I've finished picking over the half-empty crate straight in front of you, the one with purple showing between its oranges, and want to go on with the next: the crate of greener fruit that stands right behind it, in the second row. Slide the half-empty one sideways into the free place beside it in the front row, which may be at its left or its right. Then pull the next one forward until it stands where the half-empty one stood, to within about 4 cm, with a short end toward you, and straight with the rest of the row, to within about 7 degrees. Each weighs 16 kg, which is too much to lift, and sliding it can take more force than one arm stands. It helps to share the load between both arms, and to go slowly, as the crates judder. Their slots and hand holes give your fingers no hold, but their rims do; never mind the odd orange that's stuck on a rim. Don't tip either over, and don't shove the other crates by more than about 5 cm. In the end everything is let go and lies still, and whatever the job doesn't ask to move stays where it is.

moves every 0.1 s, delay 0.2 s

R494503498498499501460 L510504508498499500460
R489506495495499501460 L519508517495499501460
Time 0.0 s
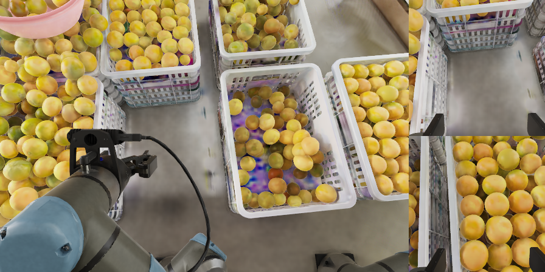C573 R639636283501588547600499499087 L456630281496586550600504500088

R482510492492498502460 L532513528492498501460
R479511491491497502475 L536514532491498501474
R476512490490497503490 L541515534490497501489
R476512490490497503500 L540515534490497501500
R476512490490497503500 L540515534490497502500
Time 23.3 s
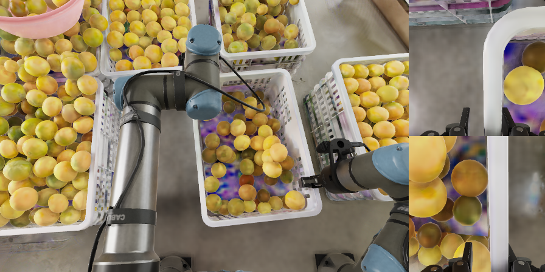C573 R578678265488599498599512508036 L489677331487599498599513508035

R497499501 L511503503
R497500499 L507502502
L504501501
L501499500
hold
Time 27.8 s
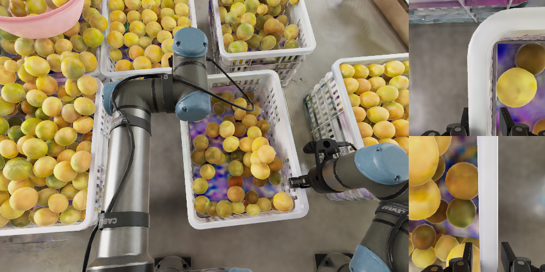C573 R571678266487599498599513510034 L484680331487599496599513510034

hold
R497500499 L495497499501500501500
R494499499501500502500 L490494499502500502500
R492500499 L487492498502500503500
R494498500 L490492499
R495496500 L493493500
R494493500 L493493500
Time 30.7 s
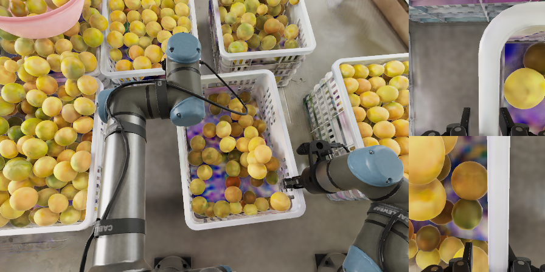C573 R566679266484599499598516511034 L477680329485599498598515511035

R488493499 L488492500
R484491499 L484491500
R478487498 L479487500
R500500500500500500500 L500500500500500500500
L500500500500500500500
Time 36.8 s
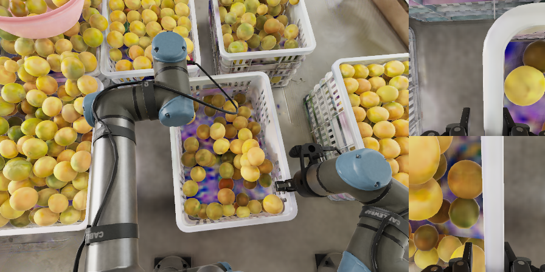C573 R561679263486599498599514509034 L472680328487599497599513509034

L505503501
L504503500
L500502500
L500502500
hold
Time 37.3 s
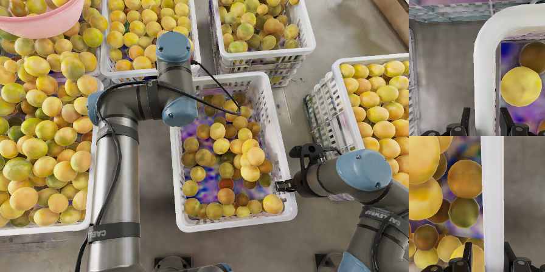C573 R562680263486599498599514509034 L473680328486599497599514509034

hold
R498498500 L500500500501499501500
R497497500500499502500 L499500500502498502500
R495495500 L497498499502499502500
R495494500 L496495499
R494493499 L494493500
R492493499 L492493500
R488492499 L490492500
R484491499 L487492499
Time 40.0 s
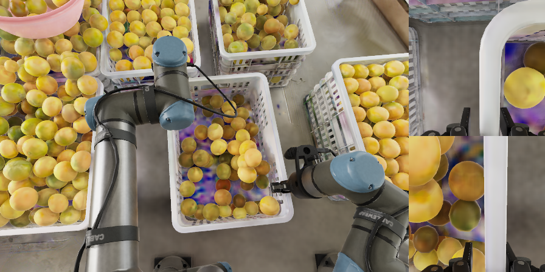C573 R558681263484599498598516509034 L470681327485599498598515509035

R494492500 L493494500
R492493500 L491492500
R489493501 L487491500500500502500
R485491501 L482490500
R481489500 L479489500
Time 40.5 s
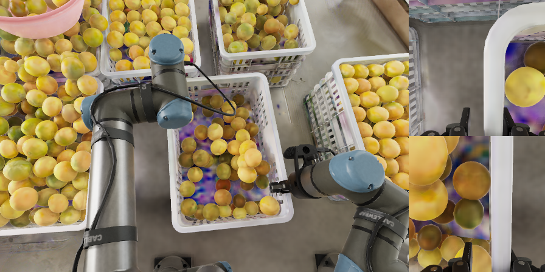C573 R557679263486599498599514508035 L469680327486599498599514508035

R500500500500500500500 L500500500500500500500
R500500500 L500500500500500500500
L496499499
R503501500
hold
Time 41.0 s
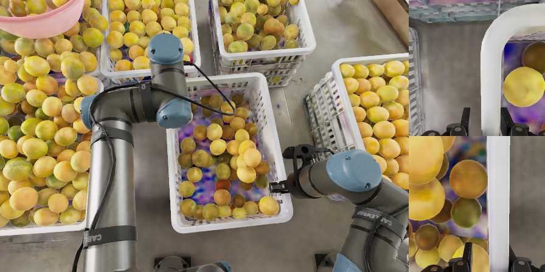C573 R558680262487599497599513508034 L469680327486599497599514508034

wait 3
R499499500501499501500 L500499500501499501500
R498499500501499503500 L499498500502498503500
R497497500501499503500 L498497500501498503500
R496496499 L496495500
R494494499 L493494500
R492493499 L490493501
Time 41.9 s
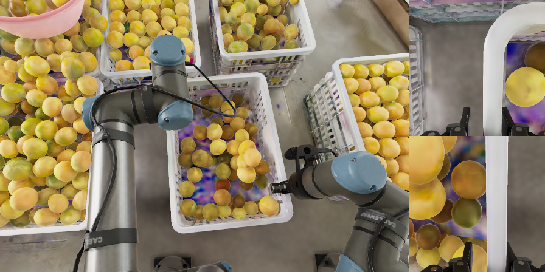C573 R558679262484599498598516509034 L468679327484599498598516510035

R489493500 L485491501
R485491500 L482491501
R481489500 L476488501
R473485499 L470486501
R500500500500500500500 L500500500500500500500
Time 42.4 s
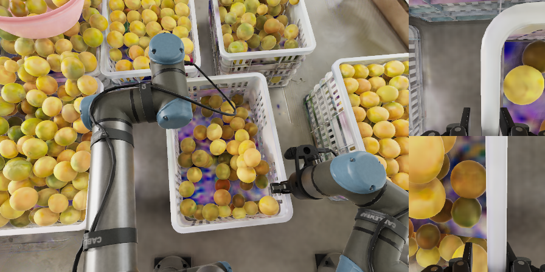C573 R555677262486599498599514509035 L466678327486599497599514509035

R500500500 L500500500
R520507501 L514507501
R514506500 L510506501
R503499501 L504504501
L501502500
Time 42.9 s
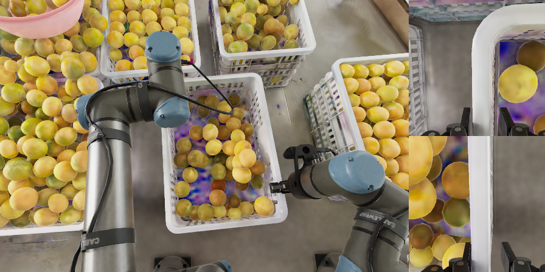C573 R558678263486599498599514509035 L468678327486599497599514509034

hold
R495499499500500501500 L496501500501500500500
R489499499 L491501499501500501500
R486500499500500502500 L489501499
R489498499 L492498499
R494494499 L494496500
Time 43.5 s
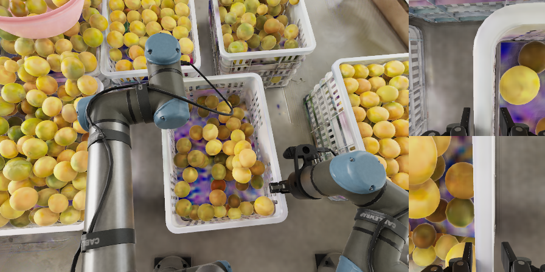C573 R555678262485599499598515509034 L466679327485599498598515509034

R494493499 L493494500
R492493500 L492493501
R489494500 L488492500
R486492500 L483490500
R482489500 L479489500
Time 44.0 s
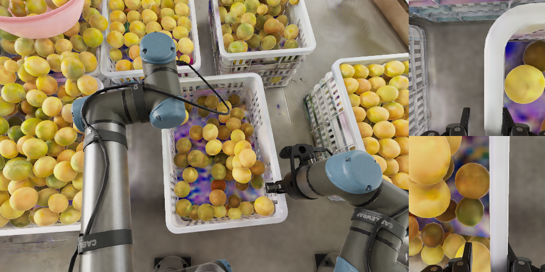C573 R553677262485599498599515509035 L465678327486599498599514509035

R477486500500499503500 L474487500501500502500
R473485499 L471484501502499504500
R500500500500500500500 L500500500500500500500
R500500500 L500500500
R510502500 L496498499
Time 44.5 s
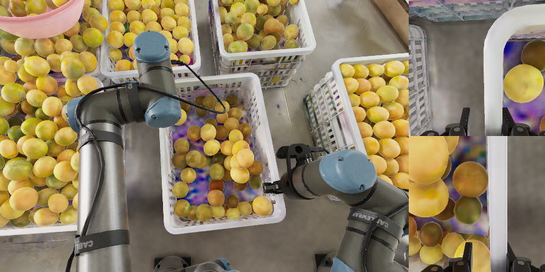C573 R551676262488599497599513508036 L464678326488599497599512508035

R506501500 L496499499
R503501498
hold
hold
R498506501501500502500 L500504500500500501500
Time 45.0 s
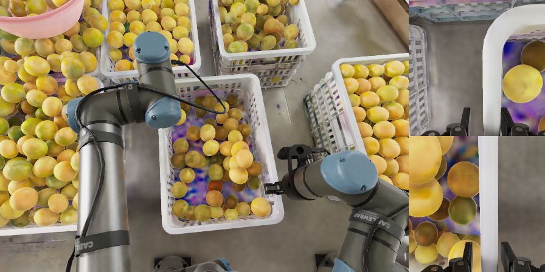C573 R553676261487599498599513508034 L463678326487599498599513508035

R496512501 L500509501500500502500
R495517501501499504500 L499513501500500503500
R496513500 L499512501
R497506500 L499506500
R498498500 L500499500
R497495500 L498496500
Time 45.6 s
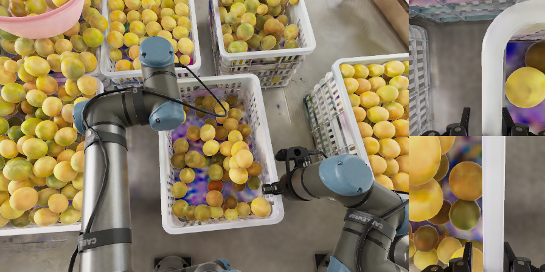C573 R552681262483599499598517509034 L462681327484599498598516508035

R496494499 L496494501
R494492499 L493494500
R492492500 L490493501
R489493500 L485492500501499502500
R486492500 L481490500
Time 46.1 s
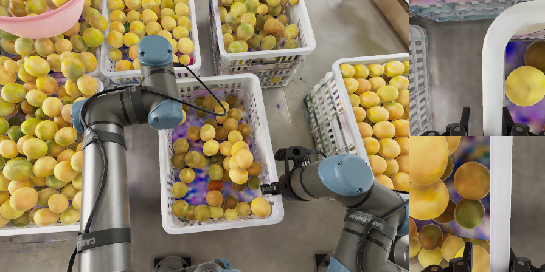C573 R550679262484599498598516509034 L462680326486599497599514508035

R482490500 L474486500
R500500500500500500500 L500500500500500500500
R500500500 L500500500
R508501499 L500501499
R505500500 L501502499
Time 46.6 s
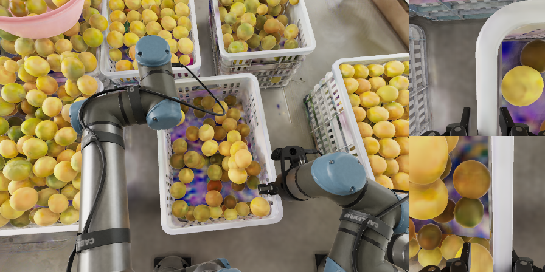C573 R550679261487599498599513508034 L462680326486599497599514508035

R503501499 L503502500
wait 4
R498499499500500501500 L499496500
R496498499500499502500 L497492500500498502500
R495496499 L496491500
R496496499 L495492500
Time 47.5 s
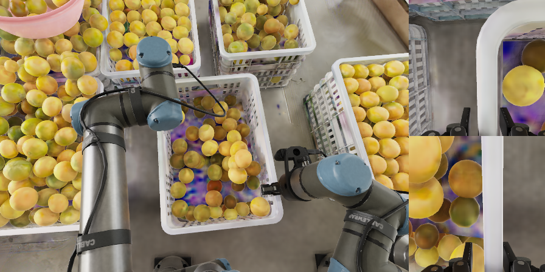C573 R551679261485599498598516509034 L462680326486599497599515508035

R495494500 L494493500
R493494500 L492491500
R489493500 L487490500
R484491500 L483490500
R480489500501500503500 L475484500
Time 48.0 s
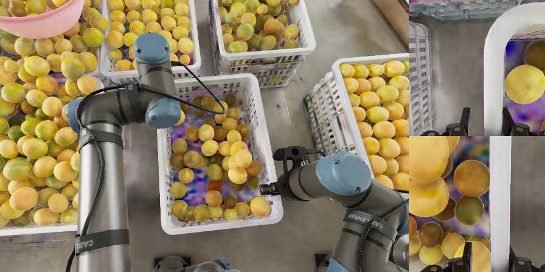C573 R550678261486599498599514509035 L462679326485599497598515509035

R500500500500500500500 L500500500500500500500
R500500500 L500500500500500500500
R509501499 L497498499
R506500500 L498499499
R504501498
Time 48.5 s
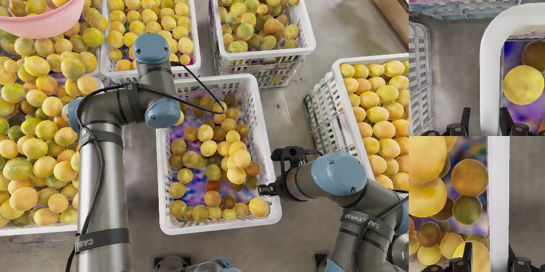C573 R550678261486599498599514509034 L460679326486599496599514508035

hold
hold
R498500500500500501500 L500496500502500502500
R496499499501499503500 L499494500503499503500
R495497499 L498492499503499503500
R496496499 L496494500
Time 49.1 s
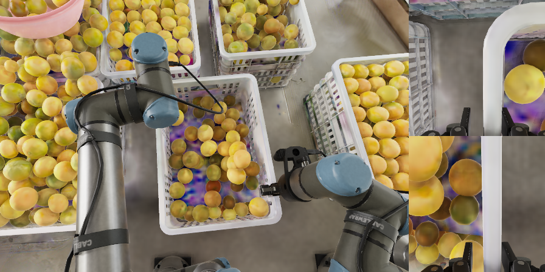C573 R550678261485599498598515509034 L460678326485599498598516509035

R494494500 L493493500
R493493500 L490493500
R489492500 L486491500
R485490500 L481489500
R481489500 L477488499
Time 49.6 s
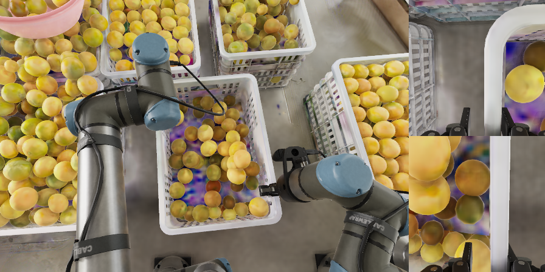C573 R549677261485599498598515509035 L460677326485599498598515509035

R475485500 L476487501
R472485499 L471485500501499503500
R500500500500500500500 L500500500500500500500
R500500500 L500500500
R509503501 L517508501
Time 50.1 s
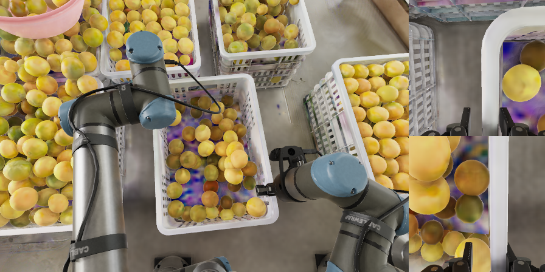C573 R546675260486599498599514509034 L455675325485599498599515509035

R505502500 L514507500
R504502500 L503504500
hold
hold
hold
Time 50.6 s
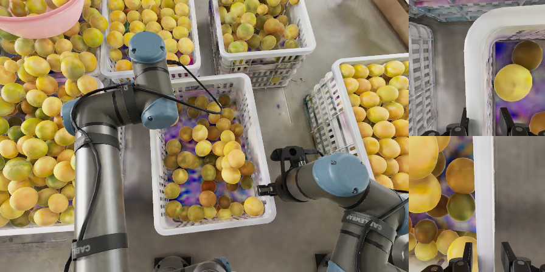C573 R548676261486599498599514509034 L459677326486599498599514509035

R497505501 L497506499
R495510502500499501500 L493511499501499501500
R493514504501499502500 L489515499
R494514503 L489515499501498502500
R496507502 L492507500
R498501501 L496501499
R498494500 L497495500
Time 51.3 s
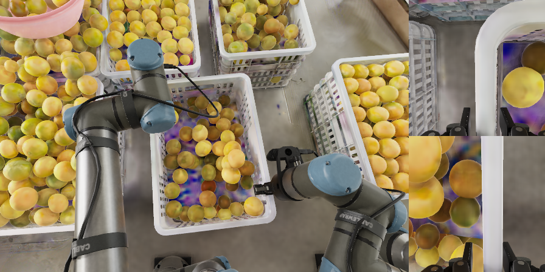C573 R546681262484599498598516510034 L456682325484599499598516511035

R496493500 L496495500
R494493500 L493493501
R492494500 L491492500
R490494500 L487491500
R485492500 L482488500
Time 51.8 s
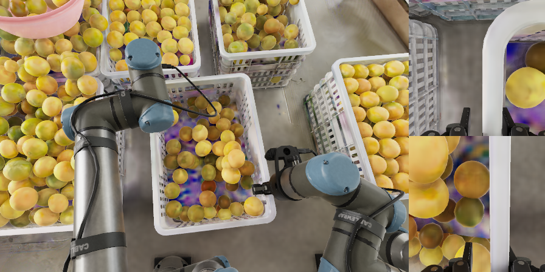C573 R545678262485599498598515510035 L455681325485599498598516510035

R481490500 L477486500
R479489499 L477486501
R500500500500500500500 L500500500500500500500
R500500500 L500500500500500500500
L500500499
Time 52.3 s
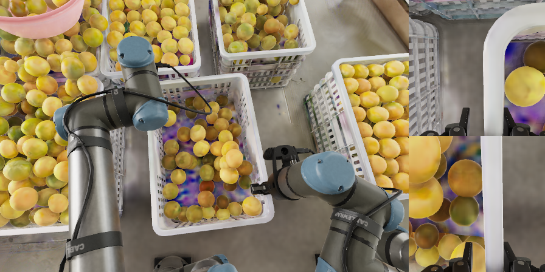C573 R544678262487599498599513509034 L454681325487599497599513510035

R504501500
L503501500
hold
hold
hold
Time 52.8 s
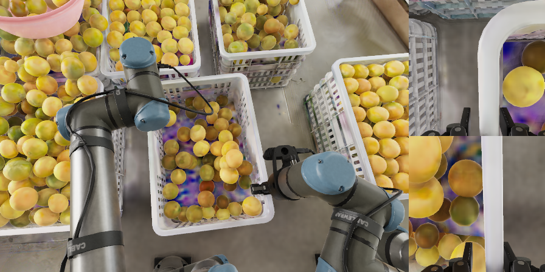C573 R545678262487599498599513509034 L454681325487599497599514510035

R499499500500499502500 L500494500501499502500
R498498500500498504500 L498489499501498504500
R496496500500498504500 L496488499501498504500
R496494500 L495491500
R494493499 L494493501
R492492499 L492492501
R489493499 L487492501
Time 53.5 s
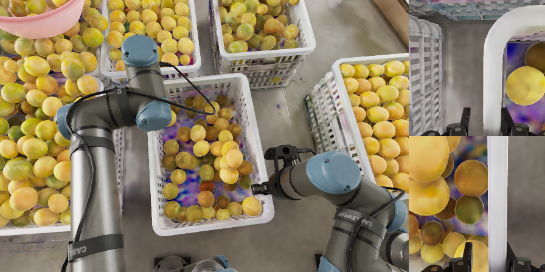C573 R543677261483599497598517511034 L453677325484599498598517511035

R484491499 L483491501
R480489499 L477488501
R474486499501500502500 L474488500
R500500500500500500500 L500500500500500500500
R500500500500500500500 L500500500
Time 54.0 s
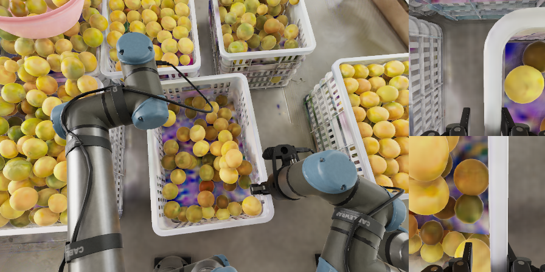C573 R542677261486599496598514510038 L452676325486599497598515511034

R496499501 L509499500
R496500499 L505498500
L503499499
hold
hold
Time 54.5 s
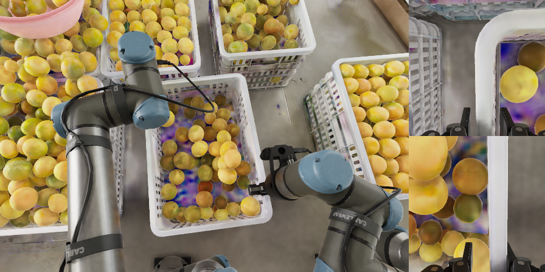C573 R542677261486599496598514511034 L454676325485599497598515511035

R500505501501500501500 L498505500
R501510502 L496512499501500501500
R501515503501500503500 L495518499
R501511503 L496516499501500502500
R500505501 L497506500
R499497500 L498500500
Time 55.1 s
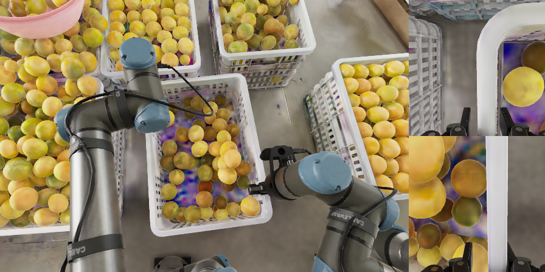C573 R542681262484599497598516511034 L452680325484599498598516511035

R498495500 L497496500
R496493500 L496495500
R494494499 L493494500
R492494499 L491492501
R488493499 L487491501
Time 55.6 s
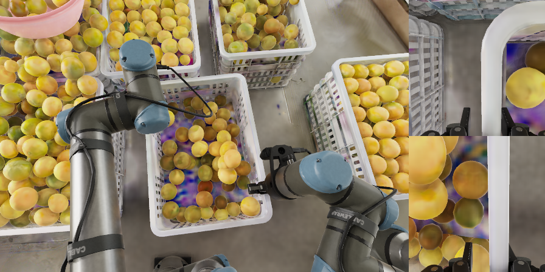C573 R542679262484599497598516510034 L452680325484599498598516511035

R484491499 L483490501
R479489499501499503500 L475486502
R500500500500500500500 L500500500500500500500
R500500500 L500500500500500500500
R501498501 L500501499
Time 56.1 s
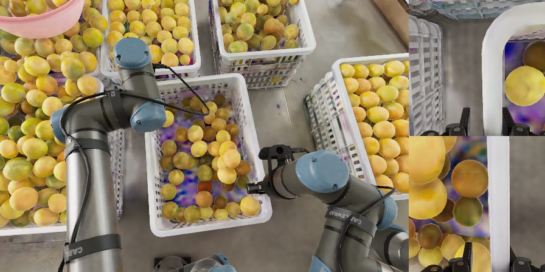C573 R541679262487599497599513510035 L452680325486599498599514510034

L502501499
L504502500
hold
hold
hold
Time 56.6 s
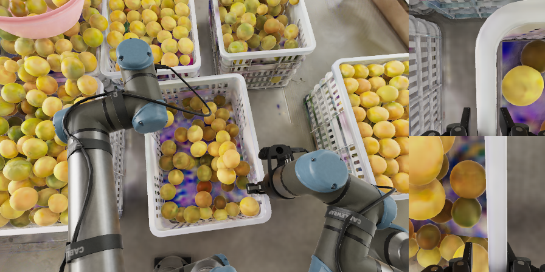C573 R542679262486599497598514510034 L452680324486599498598514510035

R500499500501499502500 L497497500500499501500
R500499500502498504500 L495494499501498503500
R499497499501498503500 L493492499501498503500
R497495499 L494492500
R494493499 L493493500
R492494500 L490492501
R489494500 L486492501
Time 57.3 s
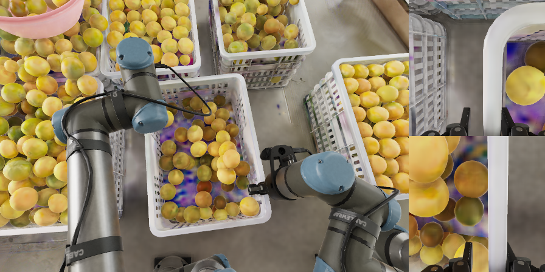C573 R541677262483599498598517512034 L451678324484599498598516511035

R484492500501500502500 L481490501
R480489500 L477488501
R474486500501500503500 L475488501500500502500
R470485500 L471487501
R500500500500500500500 L500500500500500500500
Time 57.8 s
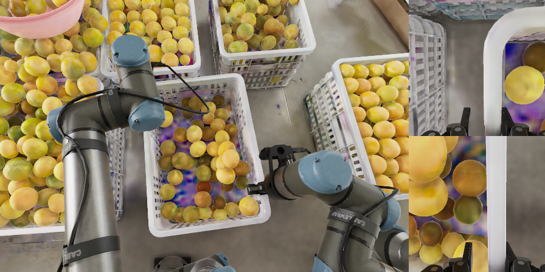C573 R540677261485599497598515511034 L450677324485599497598515511034

R500500500 L500500500
R511504500 L511503500
R505503500 L503500499
R503502500
hold
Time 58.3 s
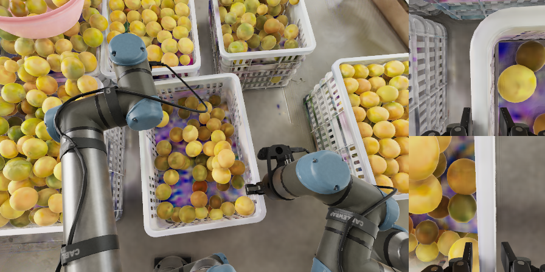C573 R541677261485599497598515511034 L449677325485599497598515511034

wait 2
R496505502 L497505499
R493511503500499501500 L494511499501499501500
R490514504500499502500 L491516500501498502500
R493512502 L493514500
R496504501 L496506500
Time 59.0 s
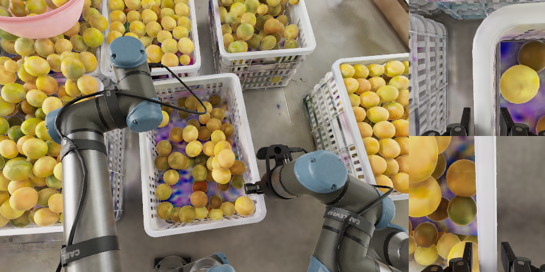C573 R539680262484599497598516512034 L448680324484599498598516512034

R499498500 L498501500
R498493500 L497497500
R496492500 L495495501
R493492499 L493494501
R491493499 L491492501
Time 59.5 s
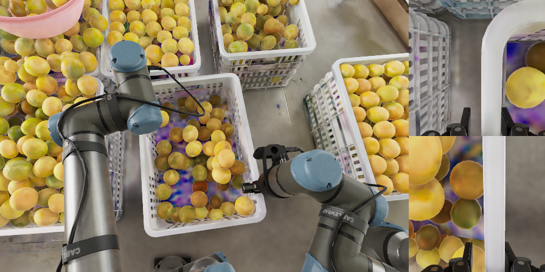C573 R538680263483599497598517512034 L446681324484599498598516513035

R489493499 L487492501
R485491499 L482490502
R480489499 L478487502
R478488499 L474485503501500502500
R500500500500500500500 L500500500500500500500
